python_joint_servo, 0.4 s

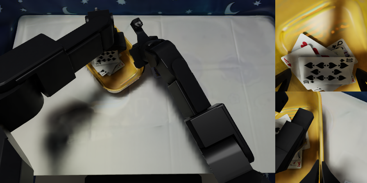R joints -34 -1 29 -69 -24 7 58, 559 31 61, 49 46 -74, 57 -81 -12, 4. L joints 68 -13 -88 54 86 52 -72, 561 137 45, -3 7 -100, 19 -98 -8, 99. Camera 180 24 734, 32 0 -95, -2 -100 0
right.servo_j([-0.589, -0.013, 0.499, -1.208, -0.411, 0.122, 1.020])
right.gripper.move(0.004)
left.servo_j([1.180, -0.232, -1.533, 0.936, 1.509, 0.911, -1.251])
left.gripper.move(0.099)

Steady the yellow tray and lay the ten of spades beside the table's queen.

right.gripper.move(0.000)
left.servo_j([1.181, -0.224, -1.565, 0.927, 1.563, 0.903, -1.225])
